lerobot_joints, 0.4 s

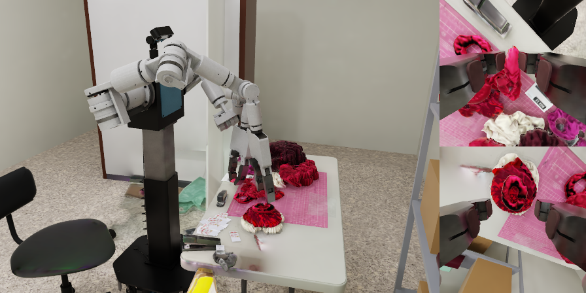R joints 20 88 129 65 133 -50 7, 617 -205 143, 15 9 -99, -53 85 0, 101. L joints -130 -105 148 -92 -41 117 54, 399 49 47, -11 -13 -99, -73 68 -1, 28. Camera 955 -1672 900, -33 88 -34, 94 35 0
{"right_j1.pos": 19.8, "right_j2.pos": 87.9, "right_j3.pos": 129.0, "right_j4.pos": 64.7, "right_j5.pos": 133.3, "right_j6.pos": -50.0, "right_j7.pos": 7.3, "right_grip.pos": 100, "left_j1.pos": -130.1, "left_j2.pos": -104.5, "left_j3.pos": 147.7, "left_j4.pos": -91.6, "left_j5.pos": -40.9, "left_j6.pos": 116.7, "left_j7.pos": 54.1, "left_grip.pos": 27}

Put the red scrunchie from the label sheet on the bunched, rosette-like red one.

{"right_j1.pos": 19.8, "right_j2.pos": 87.9, "right_j3.pos": 129.0, "right_j4.pos": 64.7, "right_j5.pos": 133.3, "right_j6.pos": -50.0, "right_j7.pos": 7.3, "right_grip.pos": 100, "left_j1.pos": -131.0, "left_j2.pos": -103.7, "left_j3.pos": 148.0, "left_j4.pos": -90.5, "left_j5.pos": -41.4, "left_j6.pos": 115.3, "left_j7.pos": 52.0, "left_grip.pos": 27}
